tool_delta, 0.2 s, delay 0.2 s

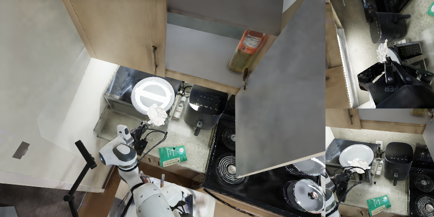R -72 1063 405, 62 39 68, -30 92 -25, 4. Camera 1474, 0 91 42, 100 0 0

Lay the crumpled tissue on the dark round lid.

R450493513513494496496
